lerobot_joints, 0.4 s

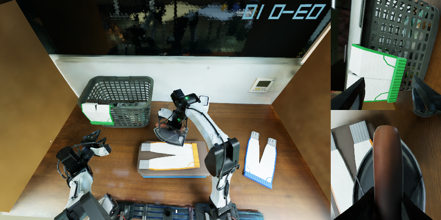R joints 23 112 114 -79 -19 -47, 361 -30 213, 5 38 -92, 96 -28 -6, 29. L joints 42 63 23 25 57 90, 309 333 216, 95 -28 -14, -19 -18 -97, 58. Camera -63 -19 862, 65 2 -76, 1 -100 -2
{"right_j1.pos": 23.2, "right_j2.pos": 112.4, "right_j3.pos": 113.8, "right_j4.pos": -79.5, "right_j5.pos": -19.2, "right_j6.pos": -46.8, "right_grip.pos": 27, "left_j1.pos": 41.6, "left_j2.pos": 62.8, "left_j3.pos": 23.1, "left_j4.pos": 24.6, "left_j5.pos": 57.3, "left_j6.pos": 90.4, "left_grip.pos": 55}

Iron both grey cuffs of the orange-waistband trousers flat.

{"right_j1.pos": 15.7, "right_j2.pos": 106.5, "right_j3.pos": 108.3, "right_j4.pos": -76.1, "right_j5.pos": -17.1, "right_j6.pos": -42.4, "right_grip.pos": 0, "left_j1.pos": 29.7, "left_j2.pos": 47.3, "left_j3.pos": 22.1, "left_j4.pos": 9.3, "left_j5.pos": 38.4, "left_j6.pos": 79.6, "left_grip.pos": 55}
